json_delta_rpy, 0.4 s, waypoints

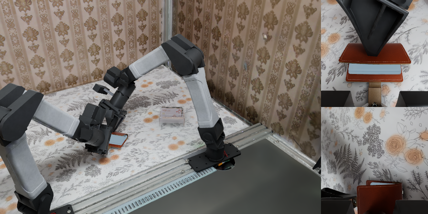R 269 -17 47, -9 66 -74, 59 -57 -58, 16. L 202 45 13, 51 -46 -72, -68 -74 -1, 18. Camera -630 252 762, 74 -39 -55, -47 -88 0

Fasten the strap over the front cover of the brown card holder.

{"right": {"position": {"x": 9.8, "y": -9.7, "z": -10.1}, "rotation": {"roll": 0.5, "pitch": -0.1, "yaw": 0.0}, "grip": 0.00}, "left": {"grip": 0.17}}
